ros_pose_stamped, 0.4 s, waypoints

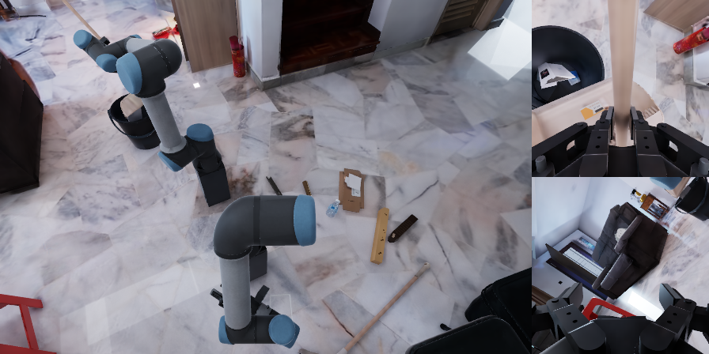R -167 -415 430, -56 82 9, 41 37 -83, 85. L -206 769 609, 40 40 -82, 89 5 45, 17. Camera -139 -738 1451, 26 54 -80, 90 -44 0
right_pose: {position: {x: -0.1665, y: -0.4149, z: 0.4297}, orientation: {x: -0.561, y: -0.377, z: 0.006, w: 0.737}}
right_gripper: {position: 0.0847}
left_pose: {position: {x: -0.2061, y: 0.7689, z: 0.6090}, orientation: {x: 0.624, y: 0.723, z: 0.296, w: 0.019}}
left_gripper: {position: 0.0168}

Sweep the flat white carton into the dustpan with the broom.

right_pose: {position: {x: -0.1666, y: -0.4147, z: 0.4298}, orientation: {x: -0.561, y: -0.377, z: 0.006, w: 0.737}}
right_gripper: {position: 0.0850}
left_pose: {position: {x: -0.2178, y: 0.8496, z: 0.6169}, orientation: {x: 0.575, y: 0.778, z: 0.223, w: 0.120}}
left_gripper: {position: 0.0000}
